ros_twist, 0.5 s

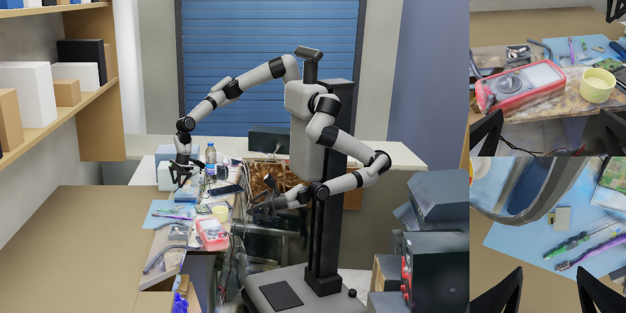R 540 -90 106, 25 6 -97, -25 97 0, 49. L 342 248 120, 83 -49 -26, -51 -86 0, 86. Camera 920 1636 866, -33 -88 -34, -94 35 0

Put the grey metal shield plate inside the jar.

right_twist: {linear: {x: 0.003, y: 0.012, z: -0.038}, angular: {x: 0.00, y: 0.00, z: 0.00}}
right_gripper: {position: 0.050}
left_twist: {linear: {x: 0.000, y: 0.000, z: 0.000}, angular: {x: 0.01, y: 0.00, z: 0.00}}
left_gripper: {position: 0.087}
